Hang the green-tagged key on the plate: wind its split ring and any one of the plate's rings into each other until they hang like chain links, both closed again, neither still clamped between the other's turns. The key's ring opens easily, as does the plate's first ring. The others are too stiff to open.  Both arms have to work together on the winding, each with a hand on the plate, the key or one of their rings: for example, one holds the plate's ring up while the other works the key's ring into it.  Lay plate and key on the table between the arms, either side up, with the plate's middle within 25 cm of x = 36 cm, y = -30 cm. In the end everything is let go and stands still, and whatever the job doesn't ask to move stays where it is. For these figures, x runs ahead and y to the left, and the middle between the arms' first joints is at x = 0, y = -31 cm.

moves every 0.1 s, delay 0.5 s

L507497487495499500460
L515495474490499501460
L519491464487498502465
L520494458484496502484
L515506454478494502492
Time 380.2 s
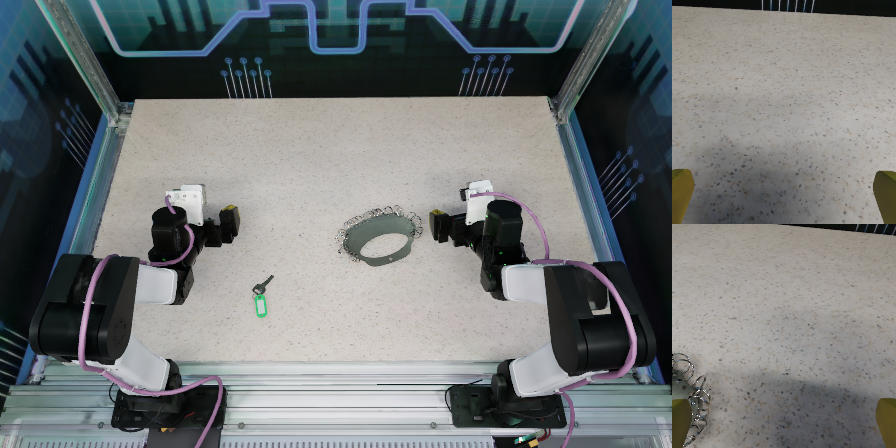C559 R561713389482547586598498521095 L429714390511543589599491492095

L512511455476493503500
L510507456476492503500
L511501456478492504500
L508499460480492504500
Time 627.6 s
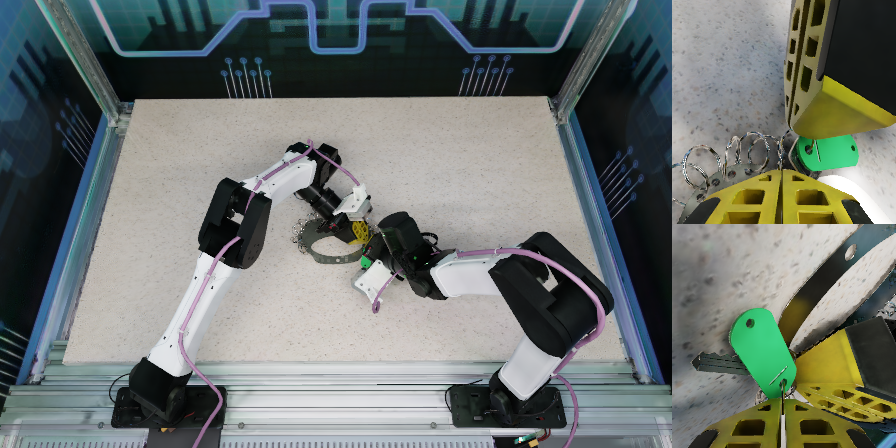C559 R516726374465570562425439527003 L513731377569552450451483414002

R512515501497503496498 L499498499
R512515501497503496498 L499498499
R512513500497503496498 L499498499
R512511498497503496498 L499498499
R512512497495504497498 L499498499
R513513495494505498498 L499498499
R513513495493507499498 L499498499
R513513495493509500498 L499498499
R513513495493508500498 L500497498
R513513495494507499498 L500496498499500499498
R513513495494506498498 L501495498
R513513495494506498498 L501494498498499498498
R513513495494505498498 L501493498498499498498
R513513495495505497498 L502493498498499497498
R513513495495505497498 L502493498498500497498
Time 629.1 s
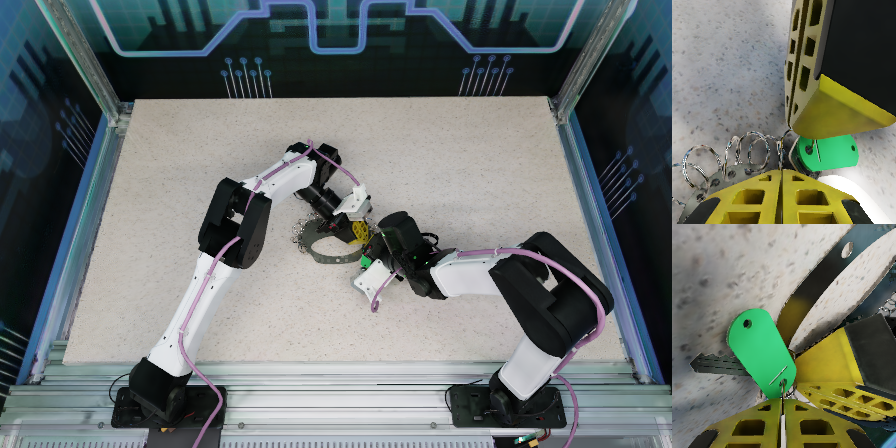C559 R516726374465571562427438530003 L513731377569552450451483414002

R513513495495505497498 L502493498498500497498
R513513495495505497498 L502492498498500497498
R513513495495505497498 L502493498498500497498
R513513495495505497498 L502493498498500497498
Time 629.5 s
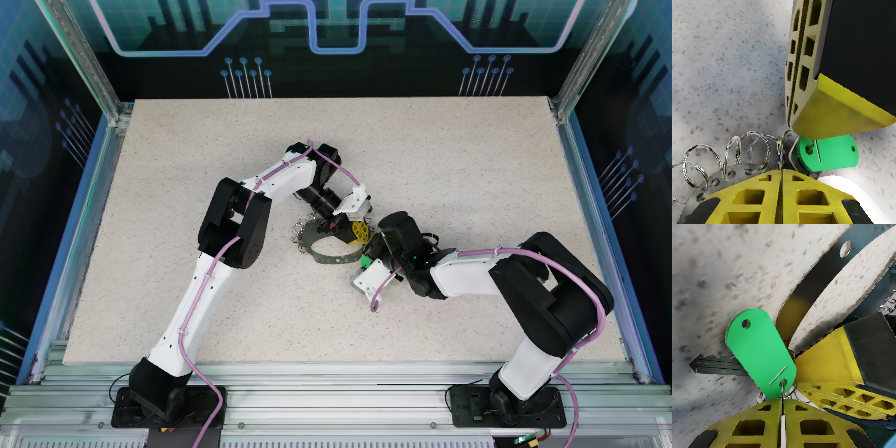C559 R516726374465571562428438531003 L513731377570552451452483414002

R513513495495505497498 L502493498498500497498
R513513495495505497498 L502493498498500497498
R513513495495505497498 L502493498498500497498
R513513495495505497498 L502493498498500497498
R513513495495505497498 L502493498498500497498
R513513495495505497498 L502493498498500497498
R513513495495505497498 L502493498498500497498
R513513495495505497498 L502493498498500497498
R513513495495505497498 L502492498498500497498
R513513495495505497498 L503491498497500496498
R513513495495505497498 L503490498497500495498
R513513495495505497498 L504489497497499495498
R513513495495505497498 L504488497496499494498
R513513495495505497498 L505488497496499494498
R513512496495505497498 L504487498497500495498
R513513495495505497498 L504487498497500495498
R513513495495504497498 L504487498497500495498
R513513495495504497498 L504487498497500495498
R512513496495505497498 L504487498497500495498
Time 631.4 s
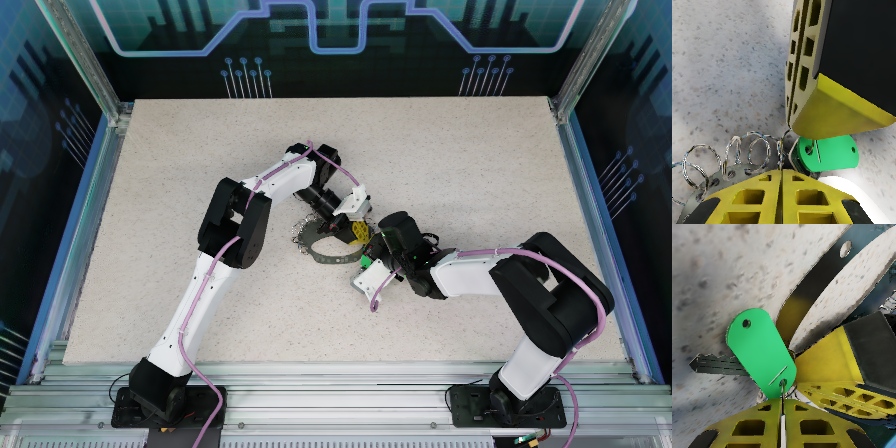C559 R516726374465571562428438531003 L513731377570551451452483414002

R512513495495505497498 L504488498497500495498
R513513496495504497498 L504487498497500495498
R513513496495504497498 L504487498497500495498
R512513495495504497498 L504487498497499495498
R512513495495504497498 L504487498497500495498
R512513495495504497498 L504488498497500495498
R512513495495504497498 L504488498497500495498
R513513496495504497498 L504487498497499495498
R513513495495504497498 L504487498496499494498
R513514495494504497498 L505486498496499494498
R513514495494504497498 L505485498496499493498
R513514495495504497498 L506484497496499493498
R513514494495504497498 L506485497496499493498
R513514495495504497498 L506485497496499493498
R513514495495504497498 L505485498496499493498
R513514495495504497498 L505485498496499493498
R513514495495504497498 L505485498496499493498
R513514495495504497498 L505485498496500493498
R513514495495504497498 L505485498496499493498
R513514495495504497498 L506485498496500493498
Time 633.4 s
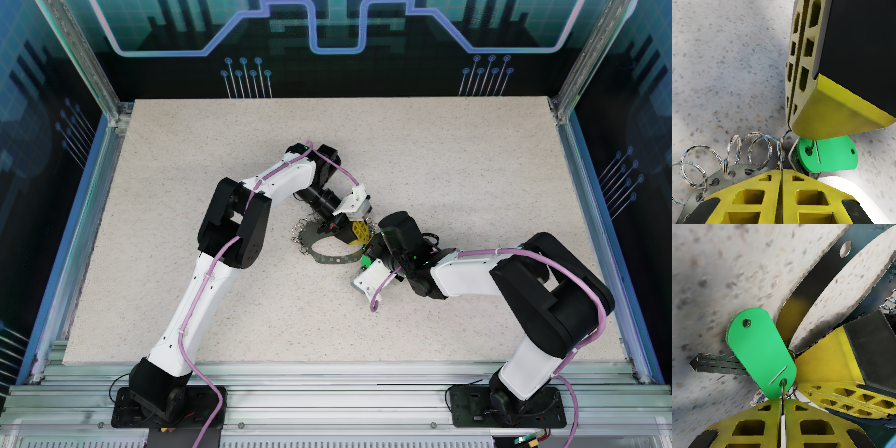C559 R516726374466571562428438531003 L513731377571551450452483414002

R513514495494504497498 L505485497496500494498
R513514495494504497498 L505485498496500494498
R513514495495504497498 L505485498496499494498
R513514495495504497498 L505485498496500494498
R513515495494504497498 L505485498496500494498
R513515494494504497498 L505485498496499494498
R513515494494504497498 L505486498496499494498
R513515494494504497498 L505486498496500494498
R513515494494504497498 L505486498496500494498
R513515494494504497498 L505485498496499493498
R513516494494504497498 L506485497496499493498
R513516494494504497498 L506484497495499492498
R513516494494504497498 L506484497495499492498
R513516494494504497498 L506484497495499492498
R513516494494504497498 L506484497495499492498
R513516494494504497498 L506484497495499492498
R513516494494504497498 L506484497495499492498
R513516494494504497498 L506484497495499492498
R513516494494504497498 L506484497495499492498
R513516494494504497498 L506484497495499492498
R513516494494504497498 L506484497495499492498
R513516494494504497498 L506484497495499492498
R513516494494504497498 L506484497495499492498
R513516494494504497498 L506484497495499492498
R513516494494504497498 L506484497495499492498
R513516494494504497498 L506484497495499492498
R500500500500500500498 L500500500500500500498
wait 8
R504504499499501499498
R507506498498502498498
R508507498498502497498 L500498500
R509509496497502496498 L501497499
R511511494496502496498 L501496499499500498498
R511511494496502496498 L502495499
R511511494496502496498 L502494499498499497498
R511512494496502496498 L503493499497499497498
R511512494496502496498 L503492499497499496498
R511512494496502496498 L503492499498500496498
R511512494496502496498 L503492499498500496498
R511512494496502496498 L503492499498500496498
R511512494496502496498 L503492499498500496498
R511512494496502496498 L503492499498500496498
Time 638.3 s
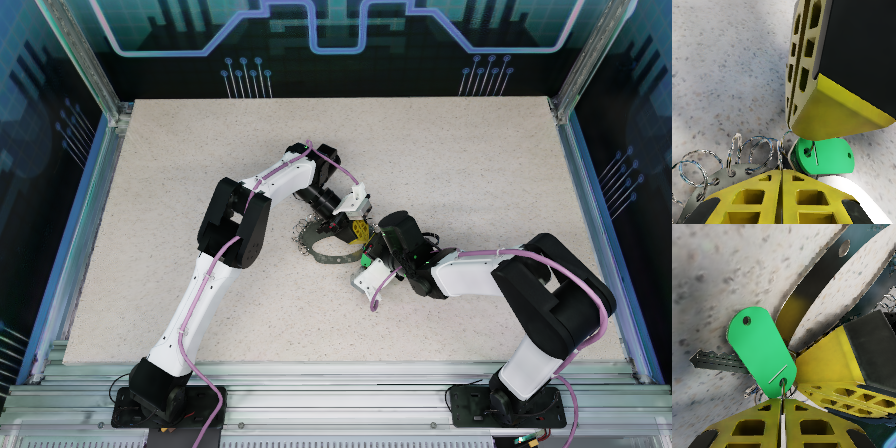C559 R516725374466571562428438531003 L513730377571550450452483414002

R511512494496502496498 L503492499498500496498
R511512494496502496498 L503492499498500496498
R510512494496502496498 L503492499498500496498
R511512494496502496498 L503493499498500496498
R511512494496502496498 L503493499498500496498
R510512494496502496498 L503492499498500496498
R510512494496502496498 L503493499498500496498
R510512494496502496498 L503493499498500496498
R511512494495502496498 L504491498497500495498
R511513494495502495498 L505490498497499495498
R511513494495502495498 L505489498496499494498
R511513494495502496498 L505488498496499493498
R511513494495502496498 L506487498496499493498
R511513494495502496498 L507486498496499492498
R511513494495502496498 L506486498496499492498
R511514494495502496498 L506486498496499493498
R510514494495502496498 L506487498496499493498
R510514494496502496498 L506487498496499493498
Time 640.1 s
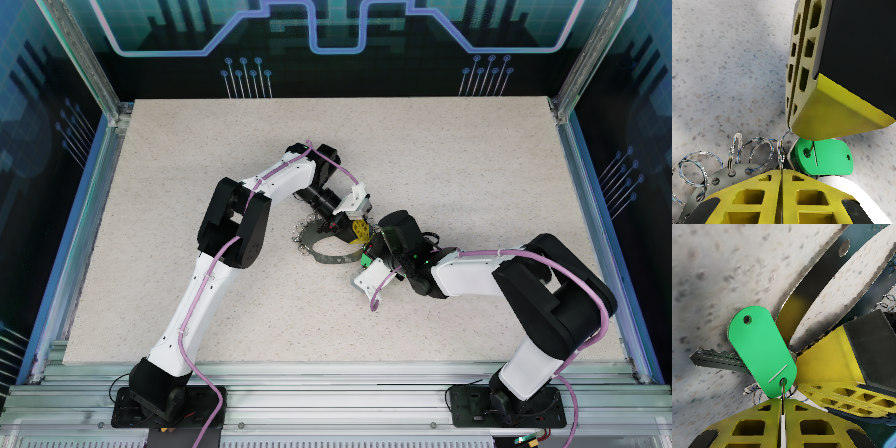C559 R516725374466571562428438532003 L513730377572549450452483414002

R510514494496502496498 L505487499496499493498
R510514494495502496498 L505487499496499493498
R510514494495502496498 L506487499496499493498
R510514494496502496498 L506487498496499493498
R510514494496502496498 L506487498496499493498
R510514494495502496498 L506487499496499493498
R510514494495502496498 L505487499496499493498
R511514494495502496498 L506487499496499493498
R510514494495502496498 L506487498496499493498
R510514494494505499498 L506487498496499493498
R511515493492509502498 L506487499496499493498
R511515493491512505498 L505487499496499493498
R511515493490515507498 L505487499496499493498
R511515493489515507498 L506487499496499493498
R511515493489515507498 L506487498496499493498
R511515493490514506498 L506487498496499493498
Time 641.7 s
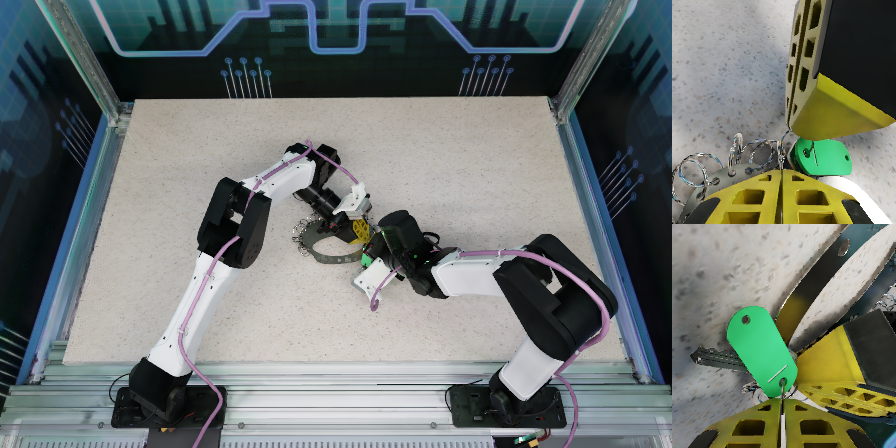C559 R516725374466571562428438532003 L514730377572548450452483414002

R511516493490513506498 L505487499496499493498
R511516493491510503498 L505487499496499493498
R511516493492508501498 L505487499496499493498
R511516493493506499498 L506487498496499493498
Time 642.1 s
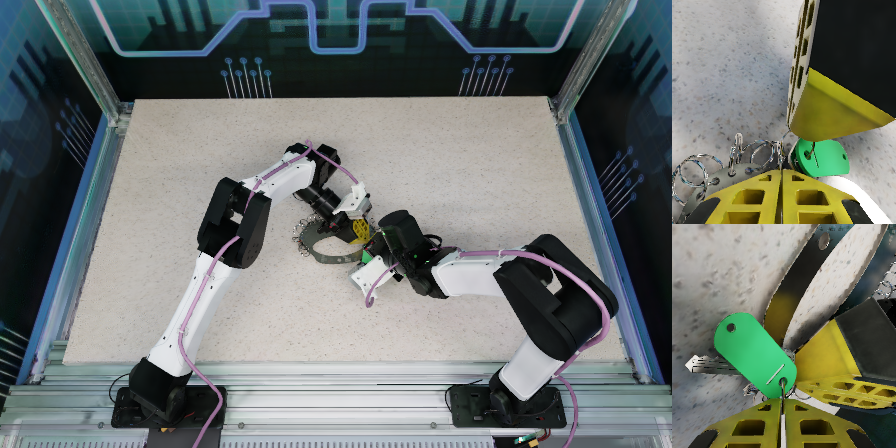C559 R516725374466571562437434541003 L514730377572548450452483414002

R511516493493505498498 L506487498496499493498
R511516493494505498498 L506487498496499493498
R511516493494504498498 L505487498496499493498
R511516493494504498498 L505487499496499493498
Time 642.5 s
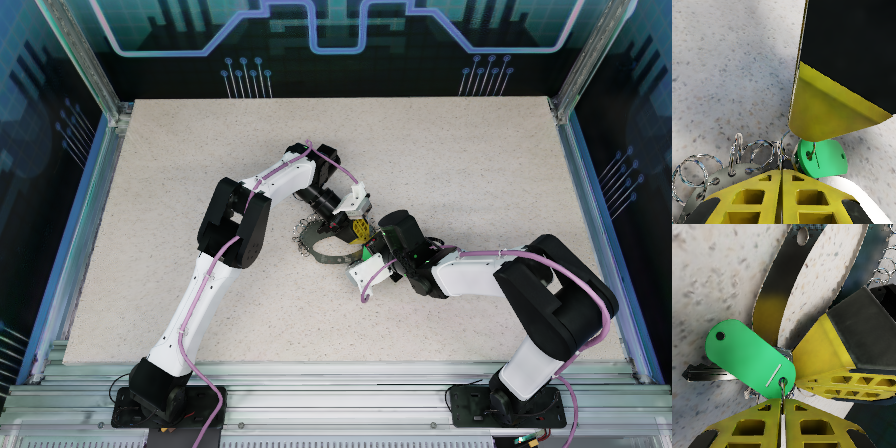C559 R516725374466571562445432548003 L514730377572548450452482414002

R511516493494504497498 L505487498496499493498
R511516493494504497498 L506487498496499493498
R511516493494504497498 L506488498496499493498
R511516493494504497498 L506488498496499493498
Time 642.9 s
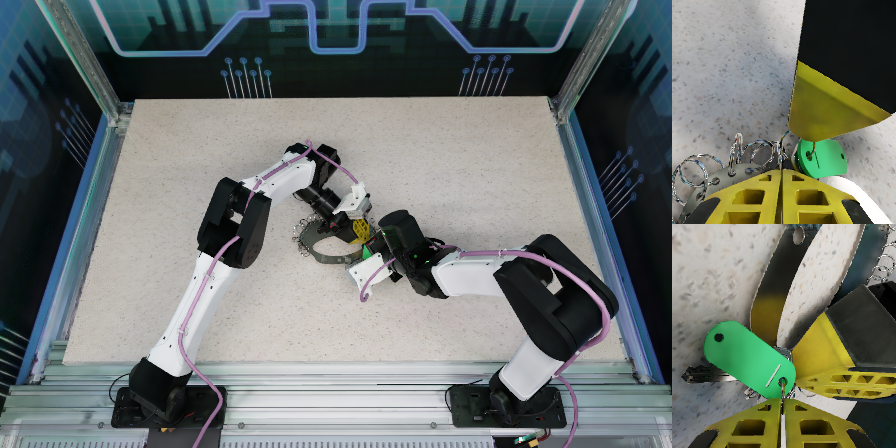C559 R516725374466571562446431549003 L514730377572548450452482414002

R511516493494504498498 L505487498497499493498
R511516493494504497498 L505487499497499493498
R511516493494504497498 L505487499497499493498
R511515494494504498498 L505487499497500494498
R511515494494504498498 L505487499497500494498
R511514494495504498498 L504489499497499495498
R511514494495504498498 L503491500498499497498
R511513495495504497498 L502494500499500499498
R512512495496505497498 L500497500500500500498
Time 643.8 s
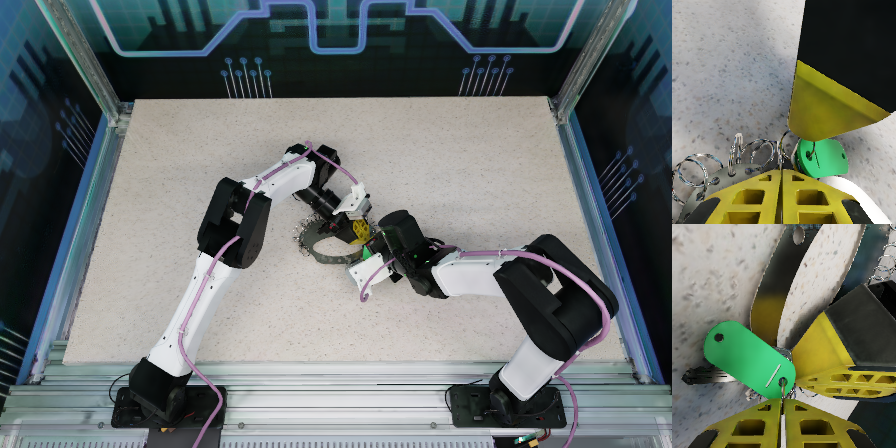C559 R516725374466571562447432550003 L514730377572548450452482414002

R513511495496505497498 L499499501500500501498
R513511496496505497498 L498501501501500503498
R514510496497506497498 L497503501501501504498
R514510497497506497498 L496506501502501505498
R514510497497506497498 L495507502502501506498
R514511496497506496498 L494509501503501507498
R514510496497506496498 L494509501502501506498
R514511496497505496498 L495509501502501506498
R514510497497505496498 L495508501502501506498
R514510497497505496498 L495508501502501506498
R514510497497505496498 L495508501502501506498
R513510497497505497498 L495508501502501505498
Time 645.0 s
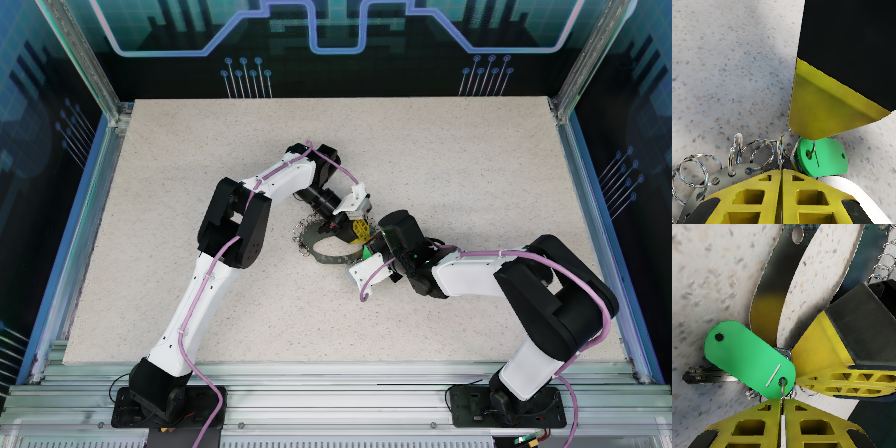C559 R517725374467571562447432550003 L514730377572548450452483414002

R513510497497505497498 L495507501502501505498
R513510497497505497498 L495507501502501505498
R512511496497505497498 L496506501501500504498
R500510490495500501498 L499505505503500501498
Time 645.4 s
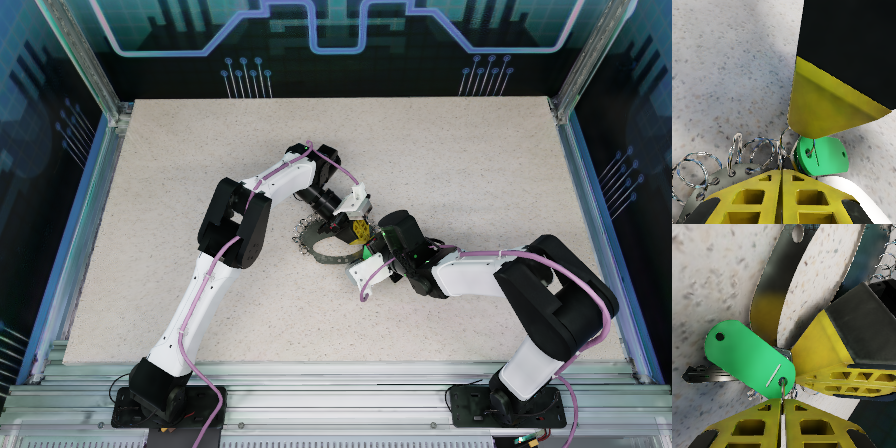C559 R517725374467571562447432550003 L514730377572549450452483414002

R486509485494494504498 L501506508506500500498
R484509485494493505498 L502506508506500500498
R484507487495492505498 L502505508506500500498
R486506489496493505498 L502505508505500499498
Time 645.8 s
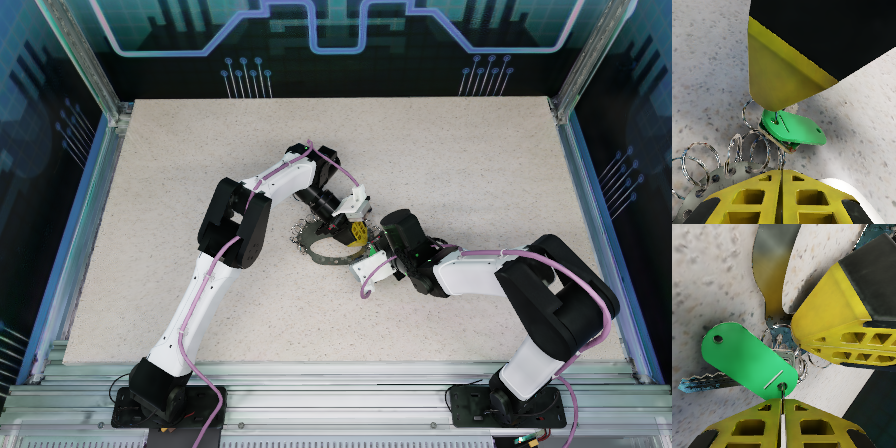C559 R522725377476571566447433553003 L512731375569551449453478415002

R488504492497494504498 L502504507505500499498
R490502495498495504498 L502504507504500499498
R492500498499497503498 L502504506504500499498
R495499500 L501504505
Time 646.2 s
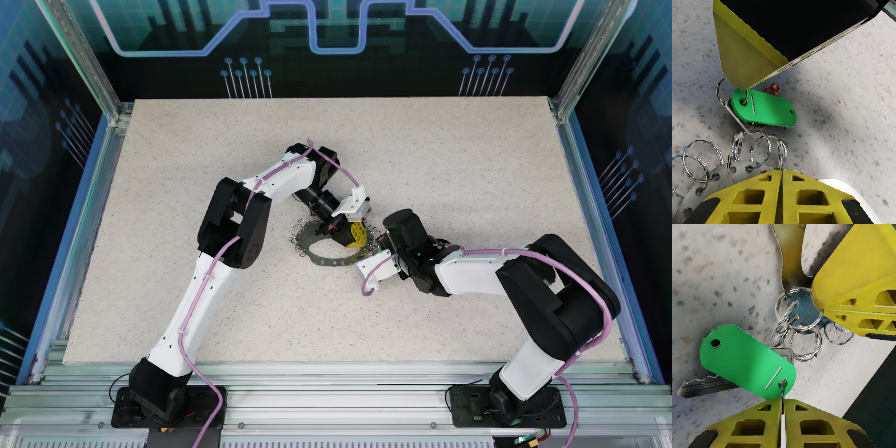C559 R525726377480572566448435556003 L512731375568551448453477415002

R498499501 L501503504
R499499502 L500503502
R499499502 L499503501
R500499502 L499503500
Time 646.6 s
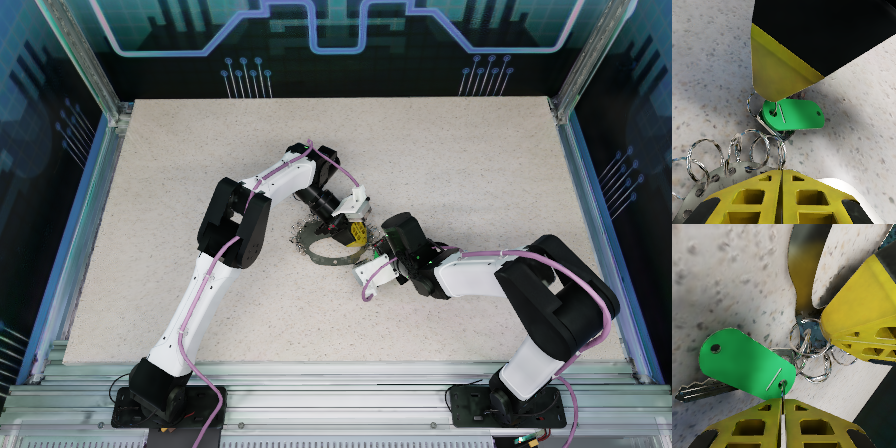C559 R522727374476574563447435555003 L512731376569552449452479415002

R500499502 L499503500
L499503500
L499503499
L499503499
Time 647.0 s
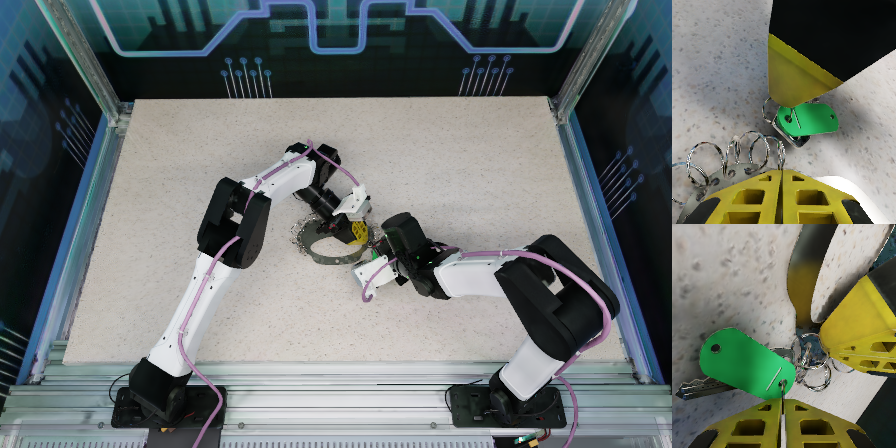C559 R522727374474574562447435555003 L513731377569552451452482414002

L499503499
L499503499
L499503499
L499503499
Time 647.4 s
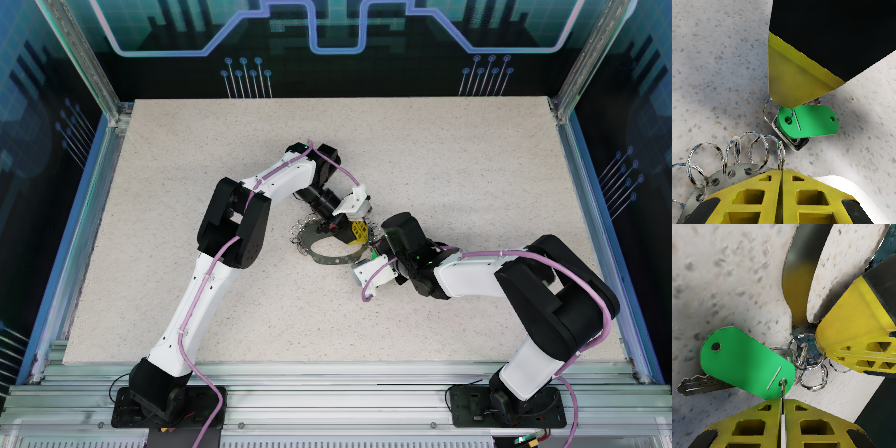C559 R521727374474574562448435555003 L513731377569553451452482414002

R499499497502497499498 L499502499
R497499493504494498498 L499502499
R494499492506490496498 L499502499
R491497494508486494498 L499502499
R488493500511485494498 L499502499
R487492503511485495498 L499502499
R490494502509488495498 L499502499
R491497503508488495498 L499502499
R491499502507487495498 L499502499
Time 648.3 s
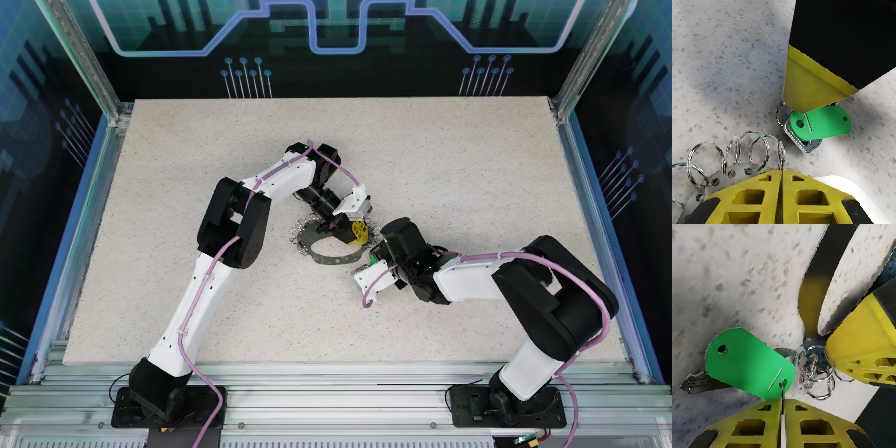C559 R520728372472573562444435551003 L513731377569553451452482414002

R491500502507487495498 L499502499
R494500502505490496498 L499502499
R497499504504493498498 L499502499
R499499503503495498498
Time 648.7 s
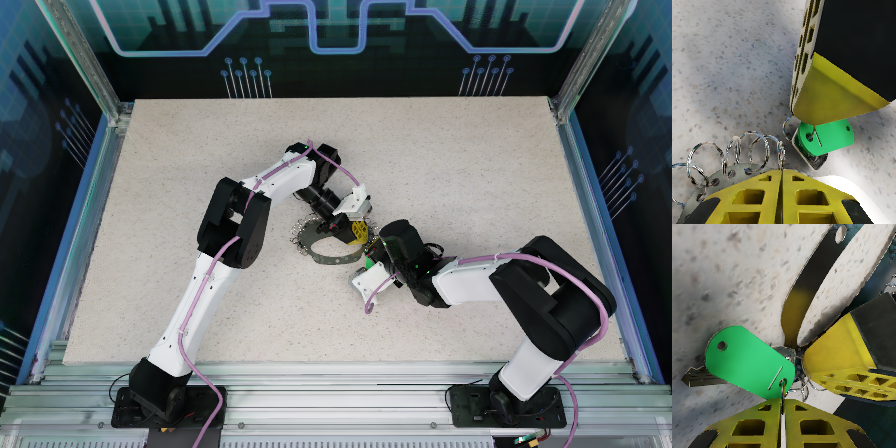C559 R517726373468568565437433539003 L513731377569553451452482414002

R499499502502496499498
R500499501501497499498
hold
hold
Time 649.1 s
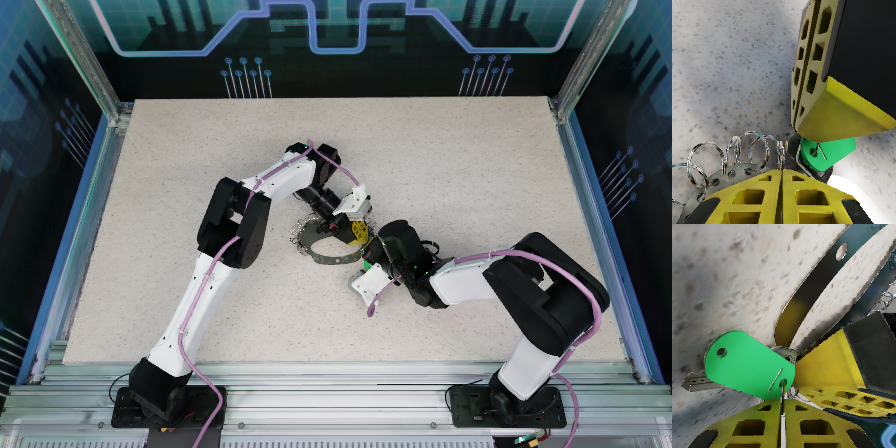C559 R515727373464567566431434530003 L513731377569553451452483414002

hold
hold
hold
R501500501 L499502499
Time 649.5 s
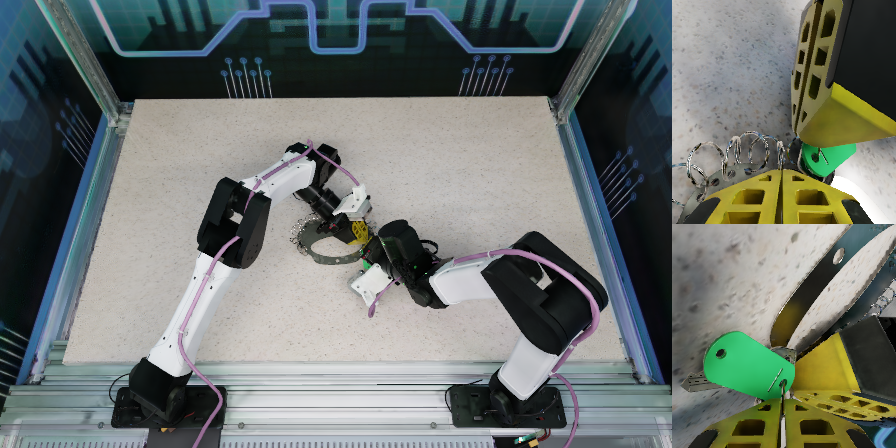C559 R514727374463566566431434528003 L513731377570552451452483414002

R500499501
hold
hold
hold
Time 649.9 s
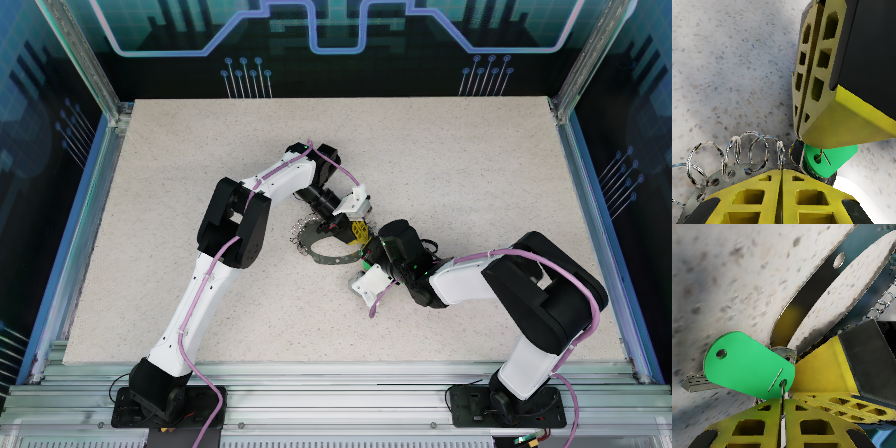C559 R514727374462566565430434526003 L513731377570552451452483414002

R500498501
R501496502501501501498
R501496502
R502495503502501500498
R501495502 L499502499
R501495502
R501495502
R501495502
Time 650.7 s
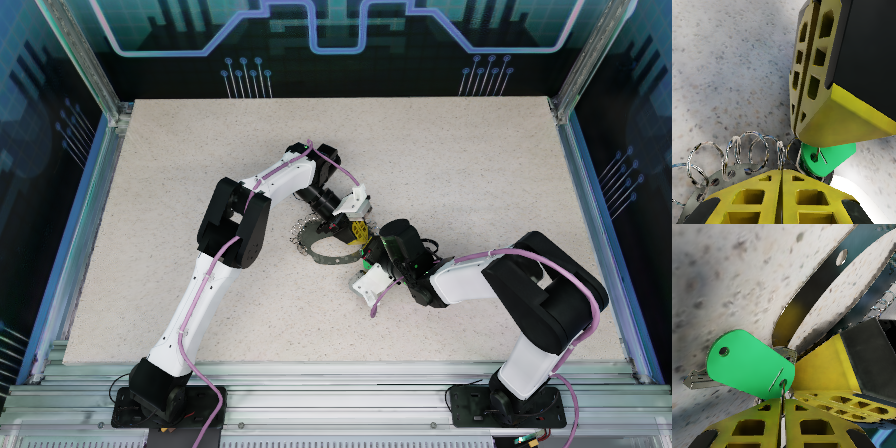C559 R515727374462566565429434526003 L513731377570552451452483414002

R501496502
R501496502 L499502499
R501496502 L499502499
R500496502
R500496501
R500496501 L499502499
R500496501
R500496501
R500497501
R500497501
L499502499
R501502499 L499502499
R501503499 L499502499
R501503499 L499502499
R502504498 L499501499
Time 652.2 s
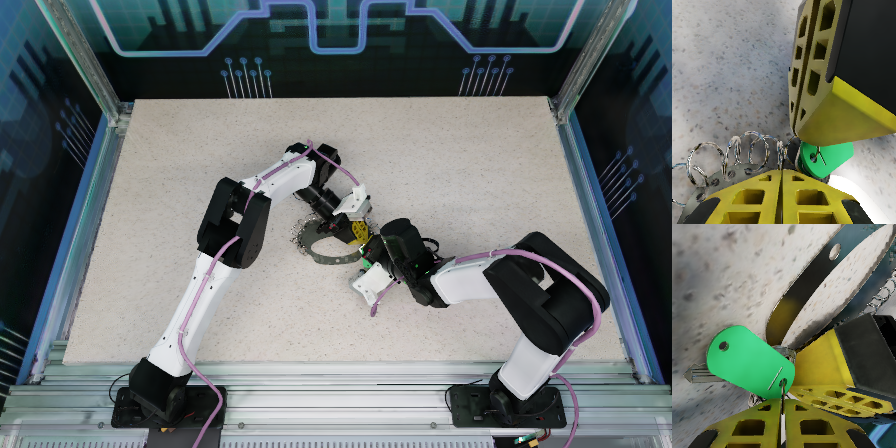C559 R514725374462565566430433525003 L513731377570552451452483414002

R504506498498501498498
R504505498
R504505498
R503505498
R503505498
R503505497
R503505498
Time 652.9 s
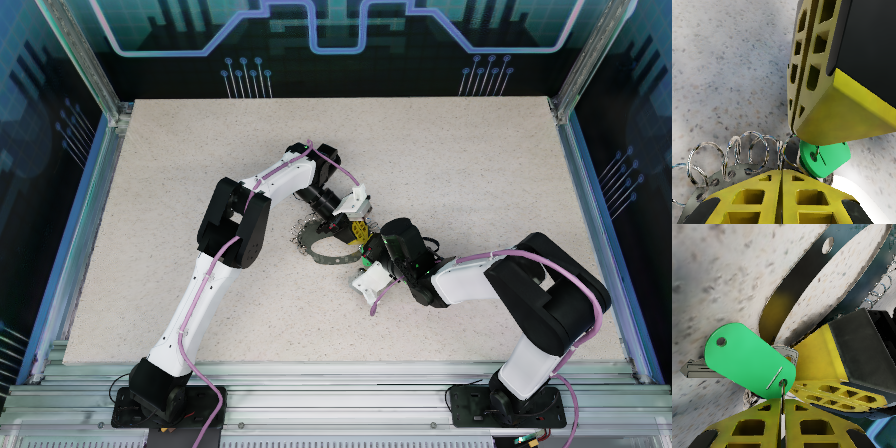C559 R514725375462564567430433525003 L513731377570552451452483414002

R502505498
R502505498
R502505498
R502505498
R502504498
R502504498
R502504498
R502504498
R502504498
R502504498
R502504498
R502503498
R501503499
R501503499
R501503499
R501502499
hold
R499499502
R499498502
R499498502
R499499501
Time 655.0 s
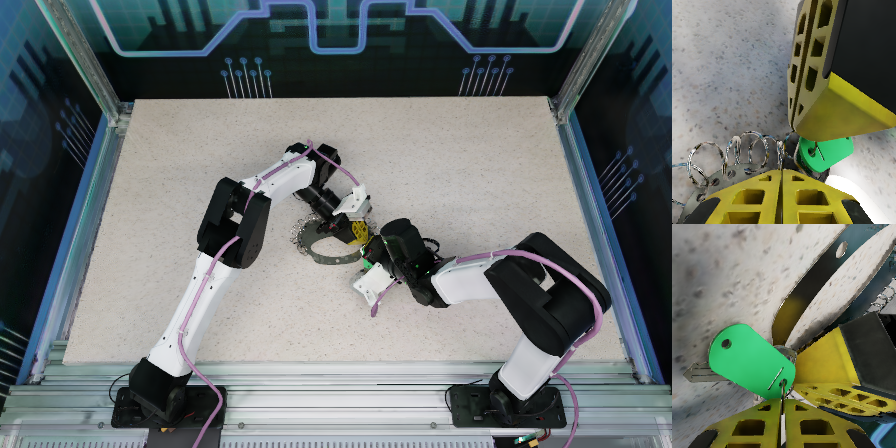C559 R515726374463566566429435526003 L513731377569552451452482414002

R499499501
R501499502 L500501500
R503500502500501500498 L499501499499500501498
R504500503501502500498 L499500498
R504500503 L499500498
R504500503 L499500498
R504500503 L499500498
R504500503 L499500498
R504500503 L499500498
R504500503 L499500498
R504500503 L499500498
R503500502 L499500498
R503500502 L499500498
R503500502 L499500498
R503500502 L499500498
R503500502 L499500498
R503500502 L499500498
R503500502 L499501498
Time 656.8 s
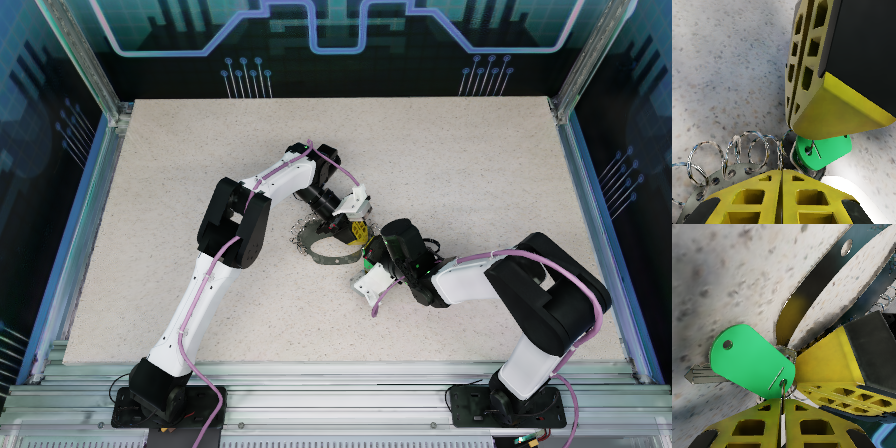C559 R515726374463566566429434526003 L513731377569552451452482414002

R503500502 L499501498
R503500502 L499501498
R502500502 L499500498
R502500502 L499500498
R502500502 L499500497498500501498
R502500502 L498500497
R502500502 L498500496497500502498
R502500502 L497500495496500502498
R502500502 L497500495496500502498
R502500501 L497500495496500502498
R502500501 L497500495496500502498
R502500501 L497500495496500502498
R502500501 L497500495496500502498
R502500501 L497500495496500502498
R502500501 L497500495496500502498
